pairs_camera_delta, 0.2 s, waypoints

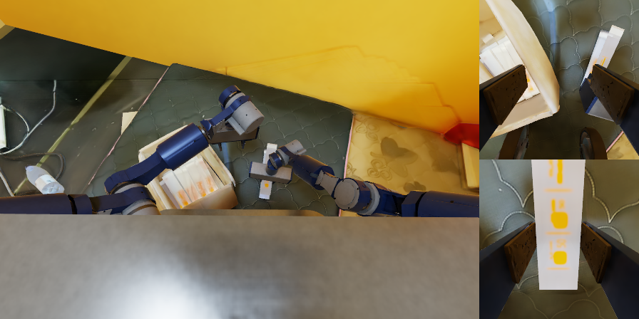R 118 87 979, 4 27 96, 98 17 -8, 44. L -28 -49 791, -2 29 96, 99 -11 6, 69. Base. Camera 988, 0 -45 -89

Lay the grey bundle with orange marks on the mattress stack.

R: position x=-2 y=+7 z=+8 rotation rx=-0.7 ry=-0.6 rz=+0.1 grip=-5 | L: position x=+0 y=+0 z=-1 rotation rx=+0.0 ry=-0.1 rz=+0.0 grip=+1 | base forward=+0 left=+0 turn_left=+0.0
